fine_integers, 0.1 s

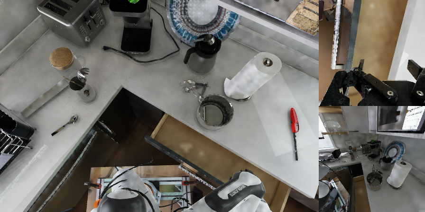R 66 -446 69, 44 -13 -89, 83 -32 46, 88. Camera 85 -85 1015, 34 0 -94, -1 -100 0
6645,-44593,6919,22476,15573,4203,8758

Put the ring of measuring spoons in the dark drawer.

14104,-43511,11199,21825,17191,3494,8754
